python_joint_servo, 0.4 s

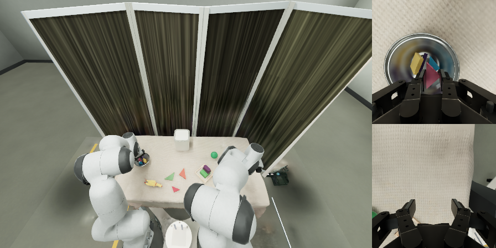R joints -63 -28 37 -158 23 132 1, 325 -423 193, 0 1 -100, -100 3 0, 61. L joints 7 17 5 -135 -3 152 106, 501 363 68, 0 0 -100, -68 73 0, 23. Camera -110 -56 1147, 69 2 -72, 2 -100 0
right.servo_j([-1.107, -0.489, 0.652, -2.751, 0.399, 2.303, 0.021])
right.gripper.move(0.061)
left.servo_j([0.119, 0.289, 0.092, -2.357, -0.045, 2.646, 1.856])
left.gripper.move(0.023)

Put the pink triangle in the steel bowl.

left.servo_j([0.131, 0.337, 0.083, -2.344, -0.067, 2.680, 1.888])
left.gripper.move(0.036)
